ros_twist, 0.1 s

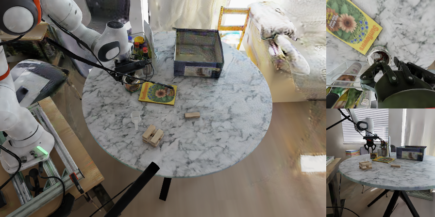R 502 48 65, 0 1 -100, -98 21 0, 35. Camera 131 -729 942, 38 47 -80, 78 -63 0

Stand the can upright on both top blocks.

twist: {linear: {x: 0.010, y: -0.005, z: -0.003}, angular: {x: -0.01, y: -0.03, z: -0.02}}
gripper: {position: 0.032}
